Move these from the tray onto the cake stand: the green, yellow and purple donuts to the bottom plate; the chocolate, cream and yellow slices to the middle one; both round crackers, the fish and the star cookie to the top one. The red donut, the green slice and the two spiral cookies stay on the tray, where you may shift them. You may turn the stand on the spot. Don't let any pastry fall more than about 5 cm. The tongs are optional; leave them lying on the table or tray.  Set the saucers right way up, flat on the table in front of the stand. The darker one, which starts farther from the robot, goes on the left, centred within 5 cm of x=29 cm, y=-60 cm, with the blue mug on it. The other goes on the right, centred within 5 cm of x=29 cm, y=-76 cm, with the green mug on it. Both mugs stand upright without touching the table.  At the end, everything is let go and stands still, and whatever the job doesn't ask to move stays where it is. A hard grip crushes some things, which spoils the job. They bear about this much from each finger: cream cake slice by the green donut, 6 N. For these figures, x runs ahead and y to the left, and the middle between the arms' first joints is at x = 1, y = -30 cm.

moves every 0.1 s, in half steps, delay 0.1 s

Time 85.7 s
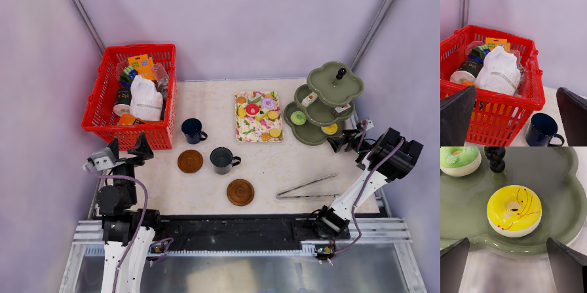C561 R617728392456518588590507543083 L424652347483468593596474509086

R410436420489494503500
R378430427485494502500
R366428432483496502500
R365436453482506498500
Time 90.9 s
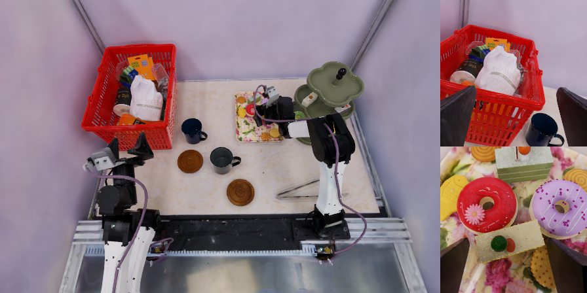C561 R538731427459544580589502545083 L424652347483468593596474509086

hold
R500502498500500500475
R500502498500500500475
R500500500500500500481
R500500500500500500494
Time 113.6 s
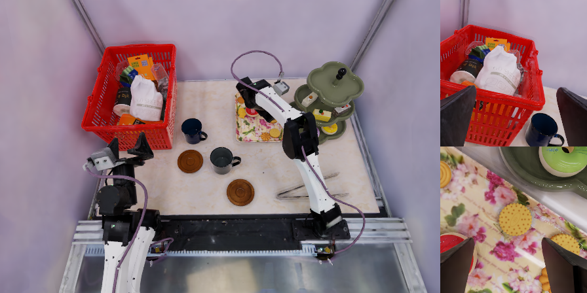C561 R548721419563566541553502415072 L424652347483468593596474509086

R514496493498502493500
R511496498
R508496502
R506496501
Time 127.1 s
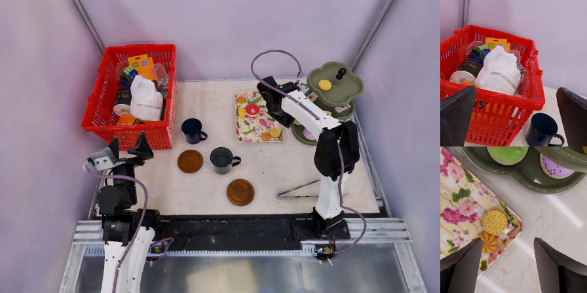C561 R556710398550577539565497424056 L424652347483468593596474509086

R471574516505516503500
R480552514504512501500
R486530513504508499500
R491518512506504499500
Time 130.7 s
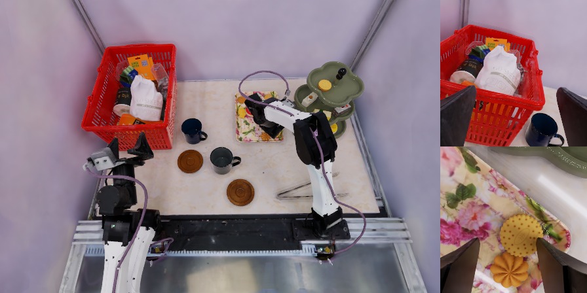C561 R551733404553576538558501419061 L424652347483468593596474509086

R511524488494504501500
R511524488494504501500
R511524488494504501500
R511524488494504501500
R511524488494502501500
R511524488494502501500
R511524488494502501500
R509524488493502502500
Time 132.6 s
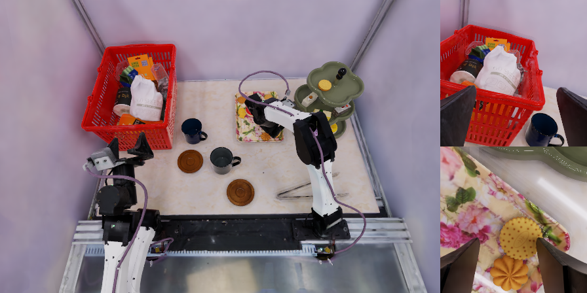C561 R552733405554575538557499418061 L424652347483468593596474509086

R494464499495502505500
R488468499499500506500
R488476499499498506500
R489484495499498506500
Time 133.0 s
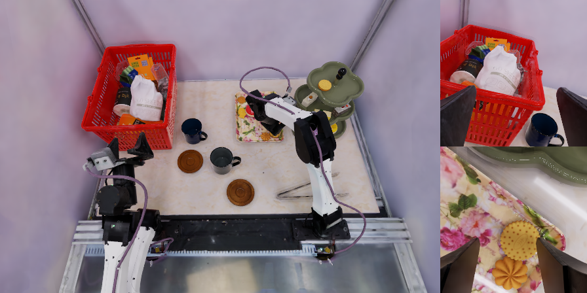C561 R553730405555575536556498417061 L424652347483468593596474509086

R489486493499498506500
R489486493499498506500
R489486493499498506500
R489486495499498506500
R491484496
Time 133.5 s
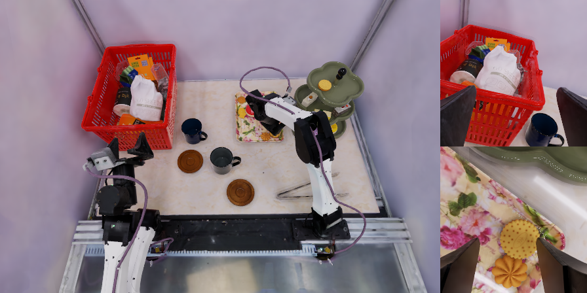C561 R553731404554576535557498418061 L424652347483468593596474509086

R492484500
R493482502
R495482505
R495482505
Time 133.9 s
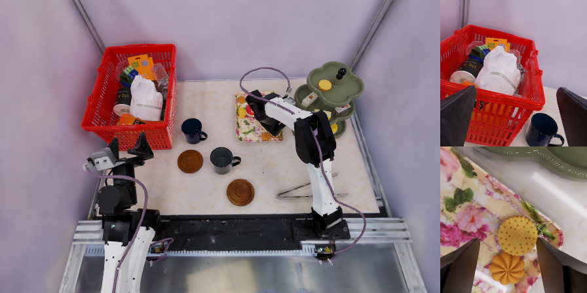C561 R552731404553577534557497418061 L424652347483468593596474509086

R497484505
R499488506
R500494502
R502502500
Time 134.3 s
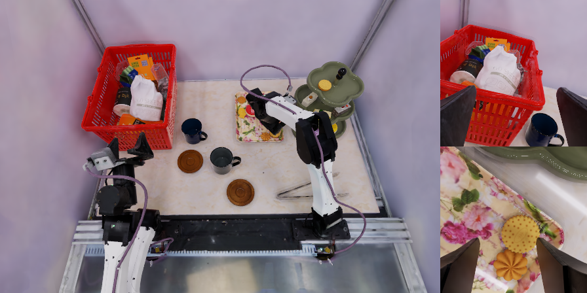C561 R552728405552577536557500418061 L424652347483468593596474509086

R500504498
R502504499
R500504498
R502504499
R502504499
R502504499
R502504499
R502504499
R505508497
R505514495502500500500
R509522490
R511526488
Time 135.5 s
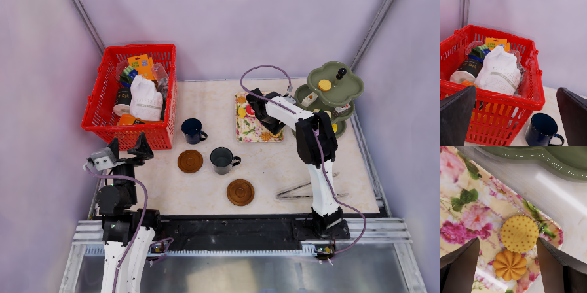C561 R553730403553577535557498418061 L424652347483468593596474509086

R505520497
R501516504
R500514508506500501500
R500516508
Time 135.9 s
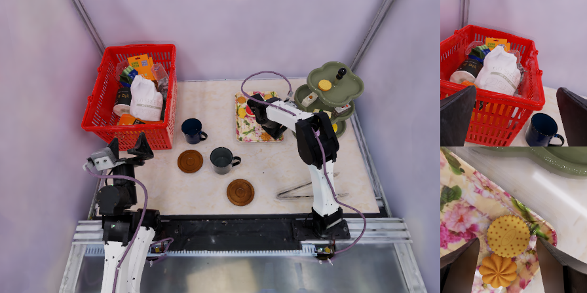C561 R553734401553577535557498418061 L424652347483468593596474509086

R501516506
R501520502500500500500
R504518501
R504514501
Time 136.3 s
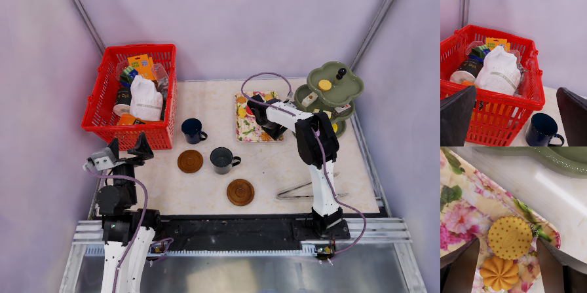C561 R553734402553577535557499418061 L424652347483468593596474509086

R504514501
R502514500
R502514500
R504514501
R504514501
R504512501
R502512500
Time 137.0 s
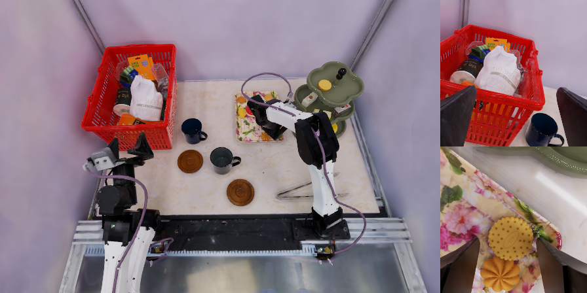C561 R553735402552577536557500418061 L424652347483468593596474509086

R504510499
R504510499
R505510497
R503510497
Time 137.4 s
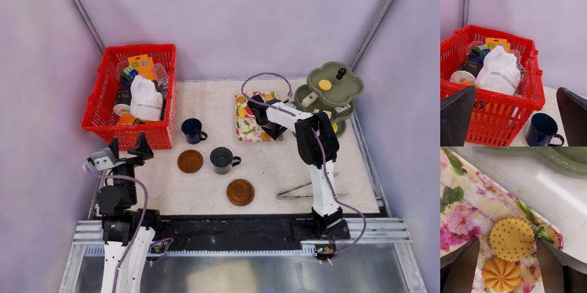C561 R553735402552577536557500418061 L424652347483468593596474509086

R501508496
R499504498
hold
hold
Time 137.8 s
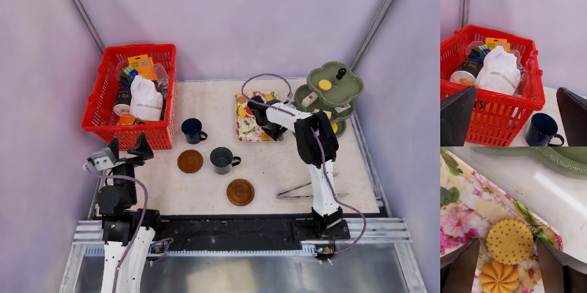C561 R554736402553577535557499418061 L424652347483468593596474509086

hold
R498500500500500500479
R498500500500500500479
R498500500500500500484
R498500500500500500495
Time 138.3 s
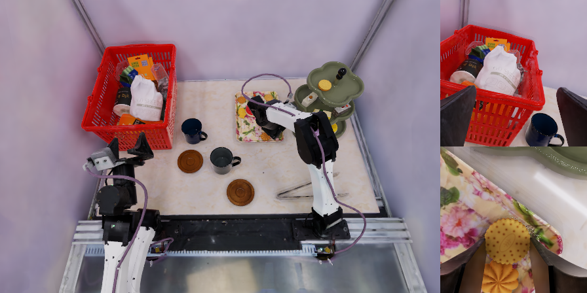C561 R554736402553577535557499418045 L424652347483468593596474509086

R498500500500500500495
hold
R504488493497500497506
R510476486493498496500
R513442482491498496500
R516410485489498495500
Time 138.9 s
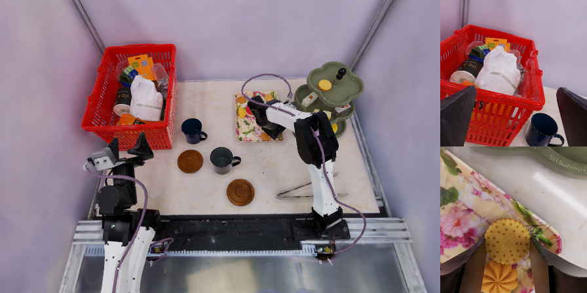C561 R554736401554577534557496418045 L424652347483468593596474509086

R516372492493494496500
R517344496498490500500
R532324479500482502500
R544310463501474502500
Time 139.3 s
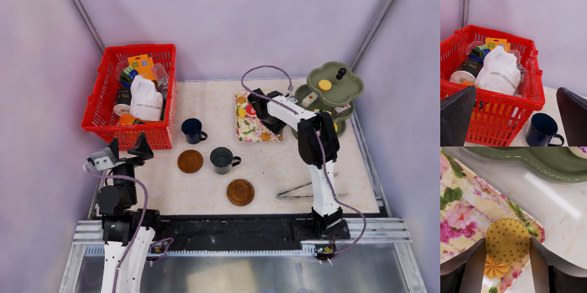C561 R555722401554578532560492420045 L424652347483468593596474509086

R555304454499464504500
R558306448497458503500
R562318449495452505500
R560328455493446504500
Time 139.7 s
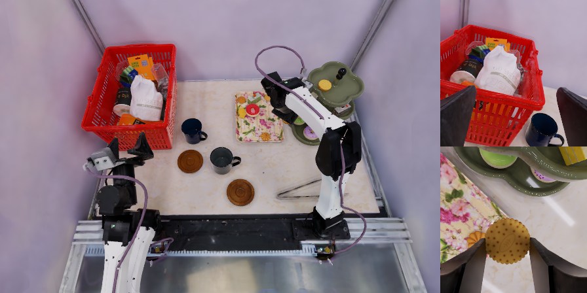C561 R564696395547578540572492431045 L424652347483468593596474509086

R563332468497442505500
R565332477501436506500
R583350496504440507500
R599368510509444506500
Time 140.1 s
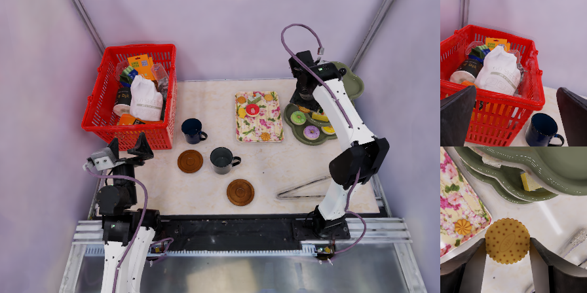C561 R575673394534580549586494449045 L424652347483468593596474509086

R601408517511458505500
R592440519511468505500
R560470515507478504500
R539474516509486504500
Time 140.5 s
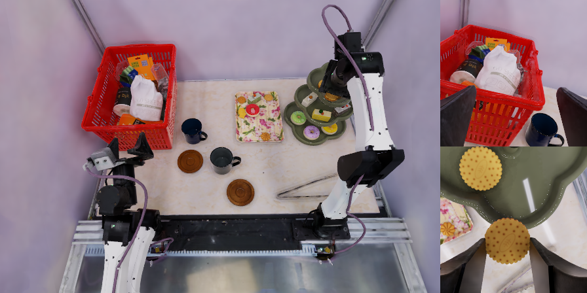C561 R593665395528581552591496458045 L424652347483468593596474509086

R516472518512490503500
R502476519512492503500
R496476516512494503500
R494476515514494503500
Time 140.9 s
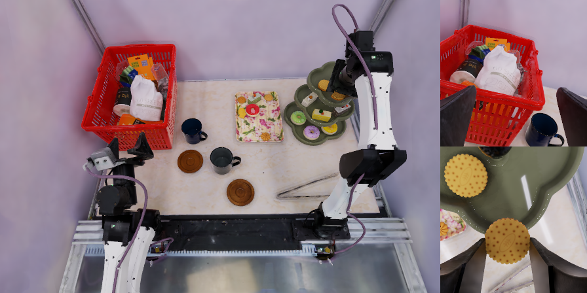C561 R595665395526581553592497460045 L424652347483468593596474509086

R497474514514496503500
R497474514514496503500
R499474514512498501500
R499476512512498501500
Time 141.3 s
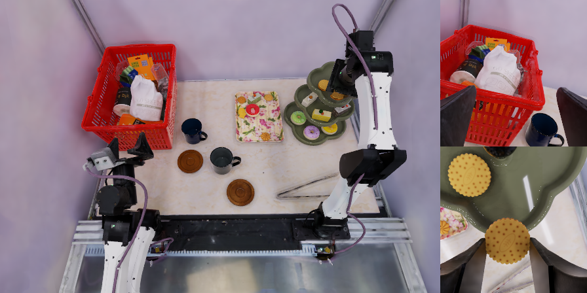C561 R595664396524580554592498461045 L424652347483468593596474509086

R500482508510500500500
R501492504
R500496498
R501498494
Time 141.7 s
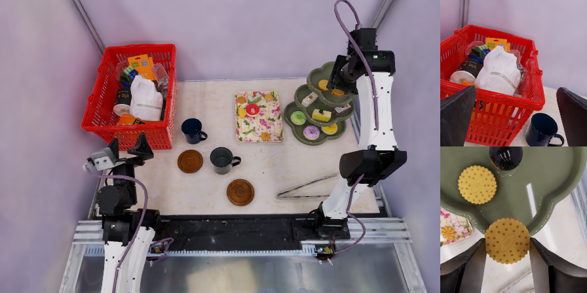C561 R595662398524578558592500462045 L424652347483468593596474509086

R499500494
R500500492
R500500492
R499500494
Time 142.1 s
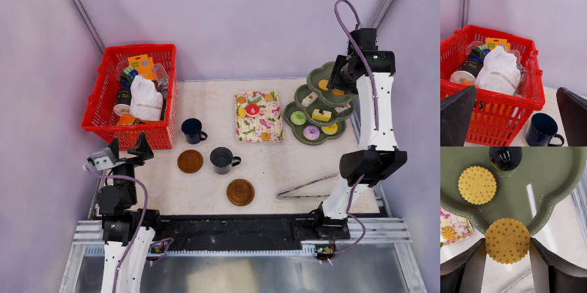C561 R595662398524578558592500462045 L424652347483468593596474509086

hold
hold
hold
hold
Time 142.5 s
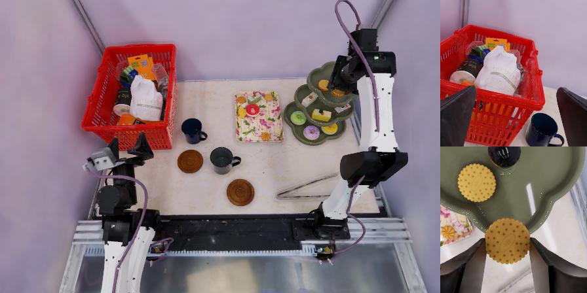C561 R595661397524578558592500462045 L424652347483468593596474509086

R503506511500502500500
R507510522502506499500
R512528536504508501500
R517548547502512500500
R518564544500512500500
R518566537498510500500
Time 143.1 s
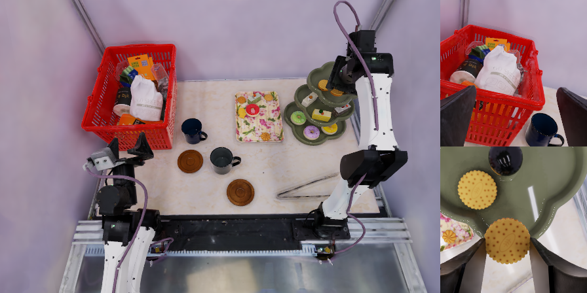C561 R595665400524577558592501460045 L424652347483468593596474509086

R514560526496508499500
R511546513496506499500
R510526511498506500500
R508514508
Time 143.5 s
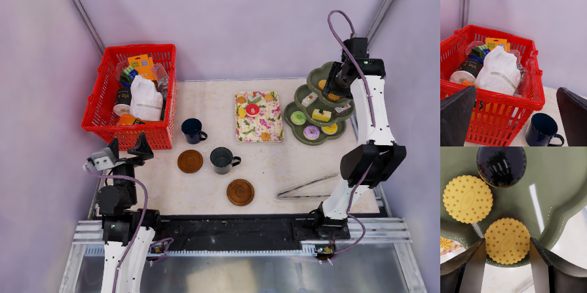C561 R596674402525580555591500459045 L424652347483468593596474509086

R509502506
R509502506
R509502506
R509502506
R509502506
R507502506
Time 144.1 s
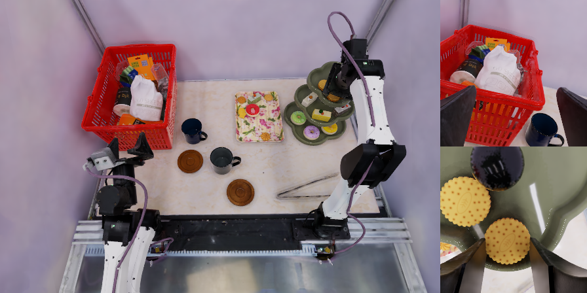C561 R597674402525579555591500458045 L424652347483468593596474509086

R503504505
R501502506
R501504506
R499504504
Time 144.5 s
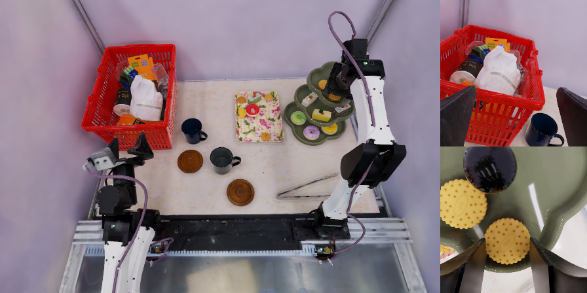C561 R597674402527579555590500457045 L424652347483468593596474509086

hold
hold
hold
hold
R498498500500498498514
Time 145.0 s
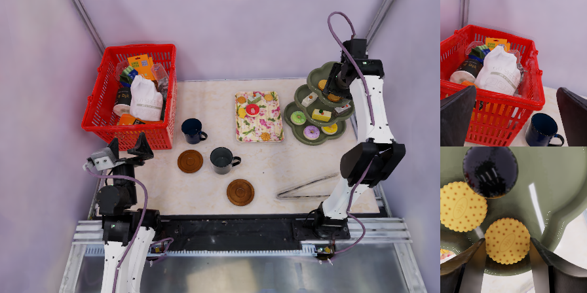C561 R597674402527579555590500457045 L424652347483468593596474509086

R498498500500498498511
R498498500500498500509
hold
hold
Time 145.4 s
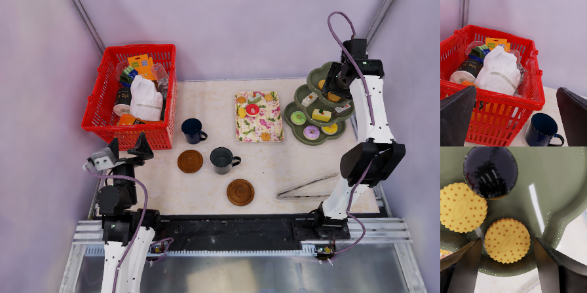C561 R597674403527579555590500456056 L424652347483468593596474509086

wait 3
R497492487494500501500
R498484475490500500500
R491458463492502500500
R485444451492502498500
R474446455499504498500
